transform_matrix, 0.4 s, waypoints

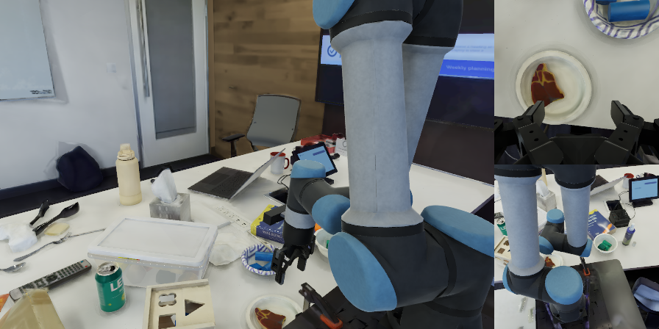R 320 4 118, 4 5 -100, 0 -100 -5, 79. Camera -83 559 667, 68 -65 -35, -68 -73 3
matrix: 0.999 -0.003 0.040 0.320 -0.005 -0.999 0.049 0.004 0.040 -0.050 -0.998 0.118; gripper: 0.079

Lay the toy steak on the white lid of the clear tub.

matrix: 0.993 -0.119 0.005 0.313 -0.119 -0.992 0.038 0.069 0.000 -0.038 -0.999 0.096
